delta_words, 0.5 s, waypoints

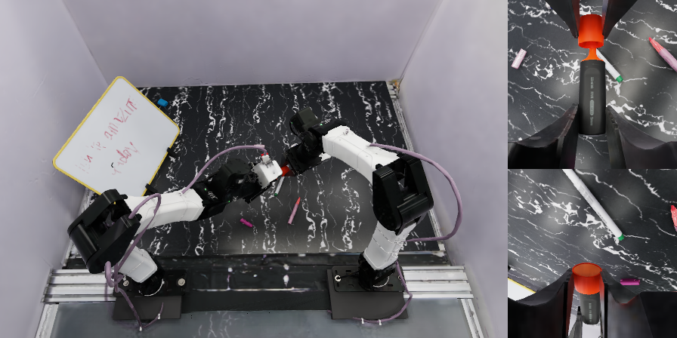R 104 866 510, -18 96 20, 48 26 -84, 25. L 23 851 457, 67 50 55, 49 26 -83, 25. Camera 970, 0 86 51, 100 0 0

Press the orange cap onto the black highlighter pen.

R right 19 up 9 away 8 tipaway 1 ccw 1 tipright 3 close 25 L left 2 down 2 near 1 tipaway 3 cw 1 tipright 5 close 25
